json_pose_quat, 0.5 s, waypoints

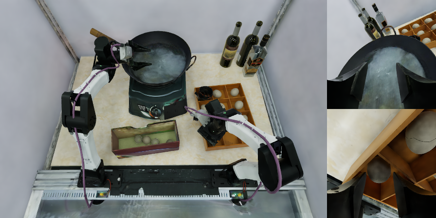R 184 -230 34, 13 15 -98, 74 -67 0, 51. L 484 71 286, 6 -100 2, -88 -6 -47, 57. Camera -154 -25 959, 48 3 -88, 0 -100 -4
{"right": {"position": [0.184, -0.230, 0.034], "rotation": [0.044, -0.909, -0.404, -0.093], "gripper": 0.051}, "left": {"position": [0.484, 0.071, 0.286], "rotation": [0.351, 0.377, -0.589, 0.623], "gripper": 0.057}}

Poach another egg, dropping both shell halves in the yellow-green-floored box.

{"right": {"position": [0.184, -0.230, 0.035], "rotation": [0.042, -0.908, -0.406, -0.092], "gripper": 0.029}, "left": {"rotation": [0.350, 0.378, -0.589, 0.623]}}
